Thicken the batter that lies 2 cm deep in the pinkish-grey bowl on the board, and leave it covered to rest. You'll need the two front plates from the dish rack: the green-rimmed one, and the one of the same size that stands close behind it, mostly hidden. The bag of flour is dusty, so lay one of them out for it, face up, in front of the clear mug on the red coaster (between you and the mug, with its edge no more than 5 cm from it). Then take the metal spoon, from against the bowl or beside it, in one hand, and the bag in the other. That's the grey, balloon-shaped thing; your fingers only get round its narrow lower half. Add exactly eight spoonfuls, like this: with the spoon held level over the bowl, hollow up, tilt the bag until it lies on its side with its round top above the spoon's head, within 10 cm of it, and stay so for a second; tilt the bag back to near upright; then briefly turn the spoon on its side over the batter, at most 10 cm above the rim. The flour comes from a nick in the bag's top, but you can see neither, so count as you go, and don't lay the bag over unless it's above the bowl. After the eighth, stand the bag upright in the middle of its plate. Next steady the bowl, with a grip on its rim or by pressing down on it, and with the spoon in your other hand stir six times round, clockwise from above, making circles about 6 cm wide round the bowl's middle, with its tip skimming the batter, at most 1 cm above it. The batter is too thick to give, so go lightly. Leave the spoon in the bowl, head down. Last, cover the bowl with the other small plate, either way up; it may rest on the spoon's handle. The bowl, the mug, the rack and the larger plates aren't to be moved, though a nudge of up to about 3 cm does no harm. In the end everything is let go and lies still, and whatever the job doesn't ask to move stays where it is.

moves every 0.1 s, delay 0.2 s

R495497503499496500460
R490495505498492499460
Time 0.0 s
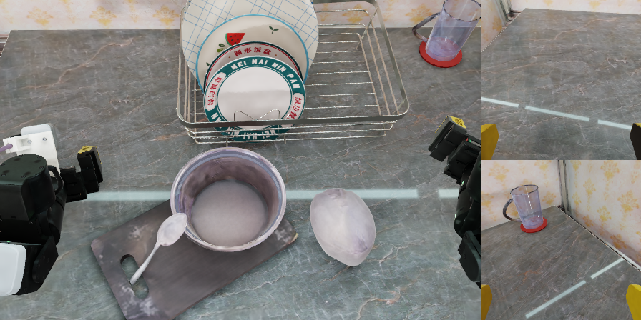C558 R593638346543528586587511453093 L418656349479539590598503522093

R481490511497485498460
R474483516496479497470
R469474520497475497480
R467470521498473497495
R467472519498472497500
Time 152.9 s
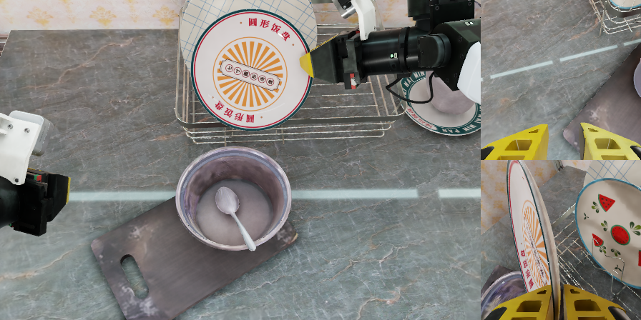C558 R521618362416545530551545574005 L435626321519572567597499474020

R493491466482515508497
R493492467482515508497
R492495468482516508497
R492497469482516508497
R492500469482516508497
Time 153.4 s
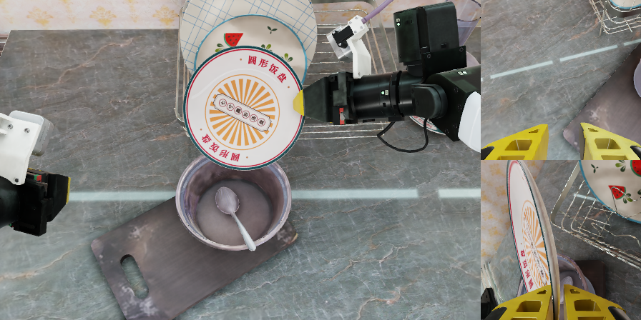C558 R518625348418550528557568547005 L435626321519572567597499474020

R493501470483516508497
R493502471483516508497
R493504472483516508497
R493505474484516508497
R493504478486515508497
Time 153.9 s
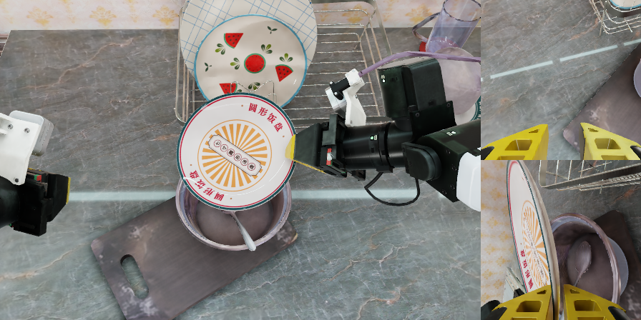C558 R515634333419553525558581514005 L435626321519572567597499474020

R495498486491512507497
R495495493495510506497
R496493497498509505497
R496494497500508505497
R496493497501506504497
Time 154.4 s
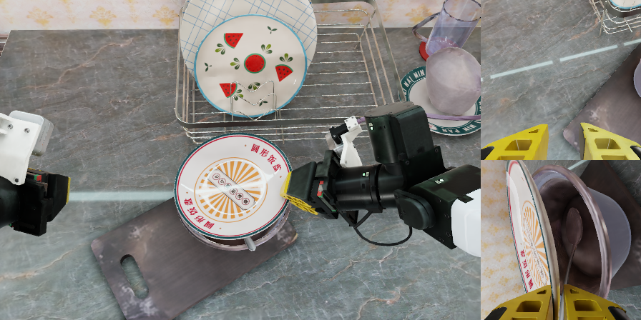C558 R513643324420555523554583487005 L435626321519572567597499474020

R497491501503505504497
R497491503505504503497
R498493503505503502497
R498495503505503501497
R498497502504502501497
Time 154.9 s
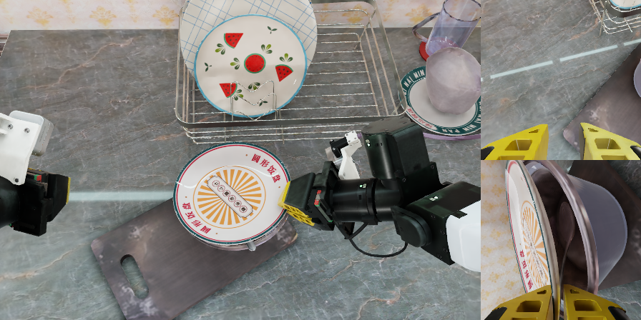C558 R513646322420554524551584480005 L435626321519572567597499474020

R498498502504502501497
R498498502504502500497
R498497502503502500497
R498496502503502500497
R498496502503502500497
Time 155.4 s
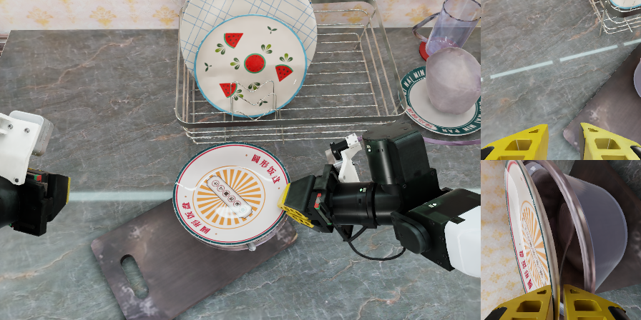C558 R513647322419553526549585481005 L435626321519572567597499474020

R498496502503502500497
R498496502503502499497
R499496502
R500496502
R501496502
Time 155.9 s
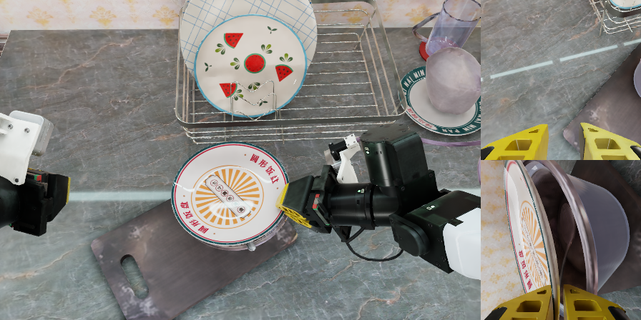C558 R512647322419552526549585482005 L435626321519572567597499474020

R502496502
R501496501
R501496500
R500497499
R500497499
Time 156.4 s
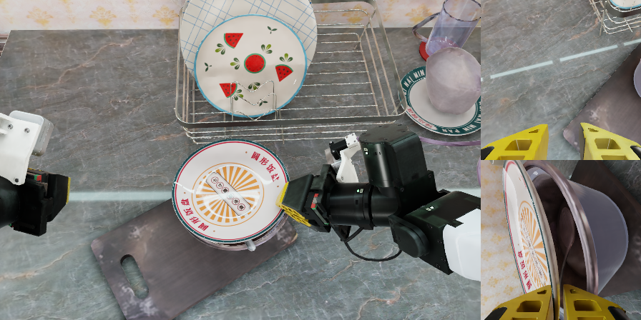C558 R512647323420553529550585482004 L435626321519572567597499474020

hold
hold
hold
R500499499499499501518
R500499499499499501518
R499500498498499498514
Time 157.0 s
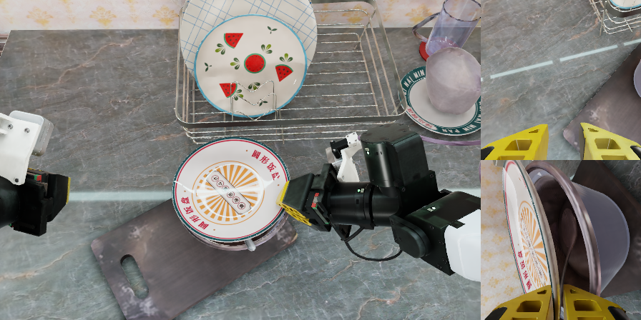C558 R512646323420553529550585483006 L435626321519572567597499474020

R499500498497499495500
R499500499495499489500
R499499502495500485500
R500501502495500481500
R503508501493500477500
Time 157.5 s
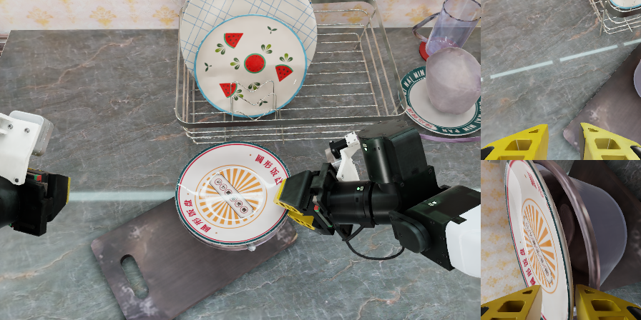C558 R512645322422556527553583480022 L435626321519572567597499474020

R507515499491501475500
R509520498490501474500
R514522495490501476500
R517521495491501478500
R523518493493501482500
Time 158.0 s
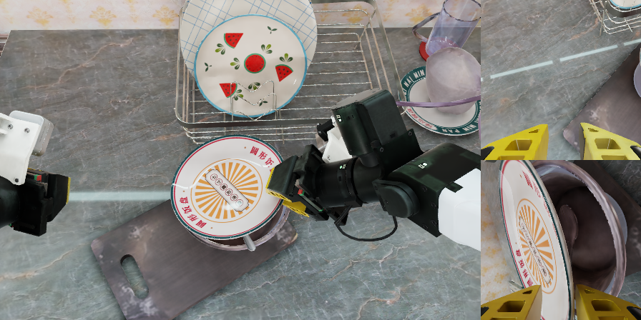C558 R510641323433571523567571478022 L435626321519572567597499474020

R526516492495501486500
R532509490496500489500
R538500489497500491500
R544493486498501492500
R542493483497500493500
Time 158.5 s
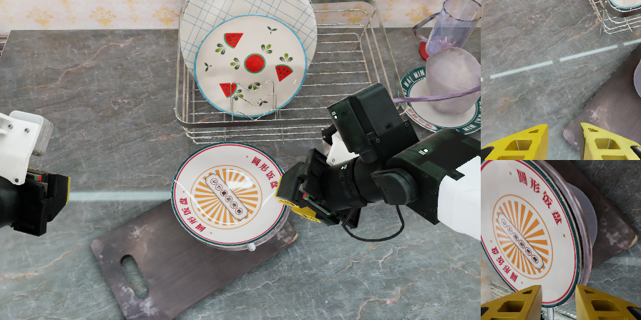C558 R516642321442579519575561474022 L435626321519572567597499474020

R537497480495498494500
R525505482493498494500
R520506483493497495500
R518504484494497496500
R519501486495498497500
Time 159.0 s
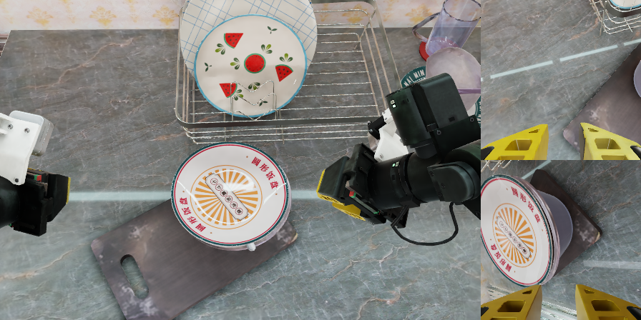C558 R528636319445580523576560474022 L435626321519572567597499474020

R517499487495498497500
R514501488495498497500
R512501489495498497500
R512499491496499497500
R512497491496499498500
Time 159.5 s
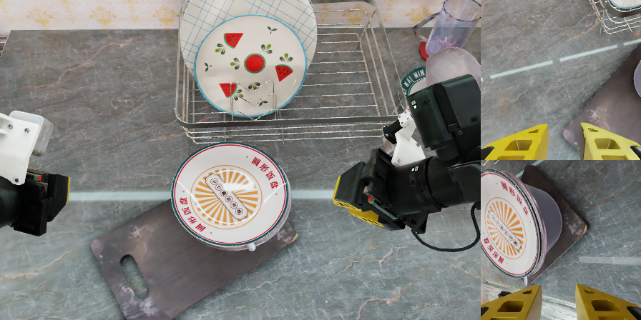C558 R533635316446581521577558474022 L435626321519572567597499474020

R511497492496499498500
R508498493496499498500
R505499494497498498500
R504500495497498498500
R504500495497499499500
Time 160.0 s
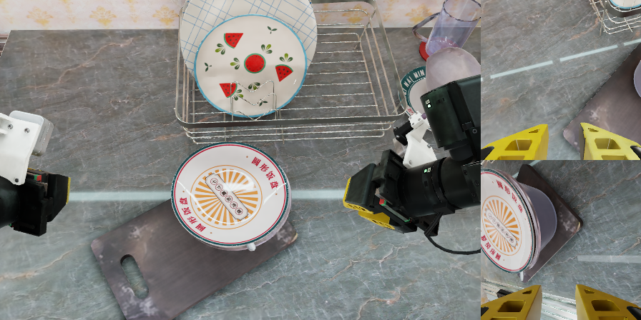C558 R536634315446582521577557474022 L435626321519572567597499474020

R504500496497499499500
R504500496497500499500
R503501496497499499500
R502501497
R501502498
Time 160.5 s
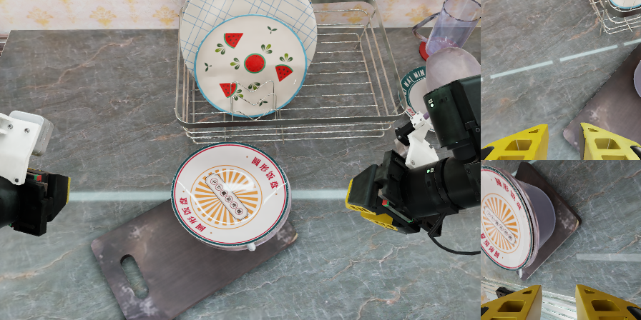C558 R537634314447582520578557474022 L435626321519572567597499474020

R500502500
R500503500
R500503501
R500503501
R500503501
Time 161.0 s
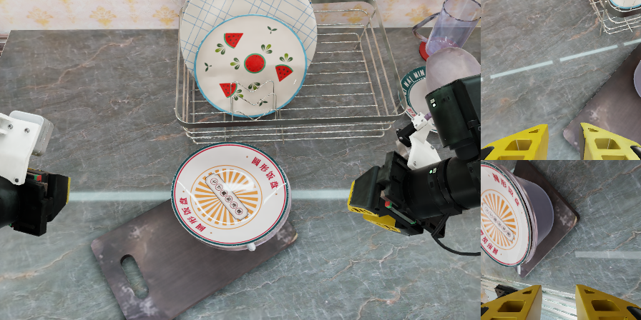C558 R537634313447583518578556474022 L435626321519572567597499474020

R500502501
hold
hold
hold
hold
hold
